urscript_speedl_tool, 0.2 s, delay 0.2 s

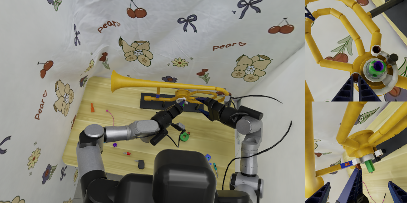R 257 1038 455, -58 52 63, 34 86 -38, 80. L 182 1082 485, 68 34 65, -49 87 5, 9. Camera 1292, 1 91 41, 100 -1 0

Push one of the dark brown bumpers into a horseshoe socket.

speedl(in_tool([0.000, 0.000, 0.000, 0.00, 0.00, 0.00]), a=5) # right
rq_move(60) # right
speedl(in_tool([-0.007, 0.001, 0.005, 0.00, 0.00, 0.00]), a=5) # left
rq_move(255) # left
